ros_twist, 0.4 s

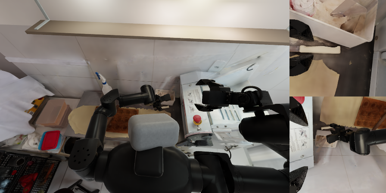R 347 -220 467, 59 35 -73, 77 3 63, 91. L 516 -97 19, 26 -37 -89, -95 -25 -18, 31. Camera -18 10 942, 57 5 -82, 8 -100 0

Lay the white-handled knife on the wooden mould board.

right_twist: {linear: {x: 0.000, y: 0.000, z: 0.000}, angular: {x: 0.00, y: 0.00, z: 0.00}}
right_gripper: {position: 0.092}
left_twist: {linear: {x: -0.001, y: -0.001, z: 0.000}, angular: {x: 0.00, y: 0.01, z: 0.00}}
left_gripper: {position: 0.027}
